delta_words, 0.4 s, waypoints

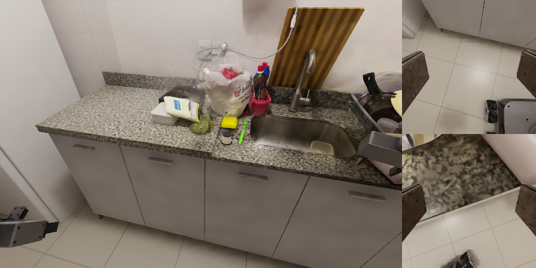R 570 454 451, 28 86 42, 83 0 -56, 78. L -460 520 286, -4 83 56, 100 3 3, 78. Base. Camera 716, 0 58 82, 100 1 0

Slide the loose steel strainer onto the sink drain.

R right 0 tipaway 0 L right 0 tipaway 0 B519502522
